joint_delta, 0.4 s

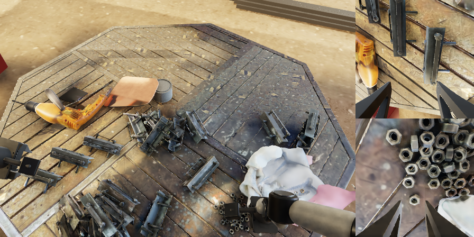R joints -48 76 -81 -122 -1 40 -41, 290 -272 26, -1 0 -100, 99 -11 -1, 27. L joints -79 69 -96 -71 -2 -25 -25, 445 420 172, 43 -15 -89, -85 28 -45, 53. Camera 6 -22 879, 64 -2 -77, -3 -100 0

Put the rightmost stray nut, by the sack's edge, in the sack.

R514491501511498498518501 L500500500500500500500501
